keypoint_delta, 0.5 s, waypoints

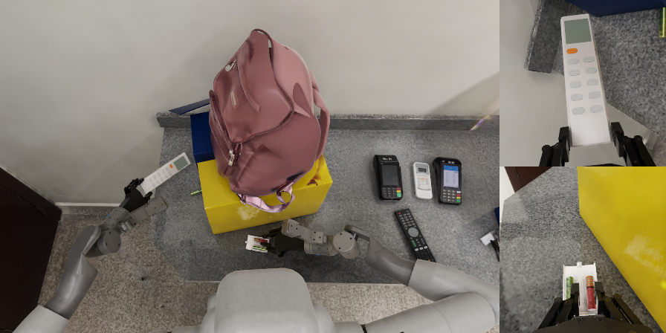R 42 1052 258, -88 45 17, 19 0 98, 17. L -333 975 404, 17 55 82, 38 73 -57, 45. Camera 1091, 0 90 44, 100 0 0

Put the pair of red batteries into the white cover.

R583465513500500440495499506 L517508530486481513506558459
